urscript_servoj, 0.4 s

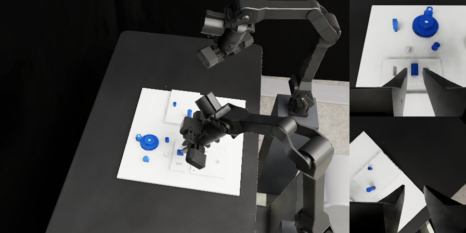R joints 7 87 87 -78 16 51, 301 -262 201, 22 -26 -94, -73 -69 2, 28. L joints -42 108 70 -20 -24 -33, 380 4 58, 62 -1 -79, -3 -100 0, 22. Camera 321 694 1096, 8 -61 -79, -99 -13 0
servoj([0.1181, 1.5232, 1.5138, -1.3637, 0.2834, 0.8979]) # right
rq_move(173) # right
servoj([-0.7276, 1.8861, 1.2153, -0.3567, -0.4112, -0.5832]) # left
rq_move(190) # left

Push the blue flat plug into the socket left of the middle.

servoj([-0.7034, 1.8885, 1.2500, -0.3767, -0.3966, -0.5612]) # left
rq_move(192) # left
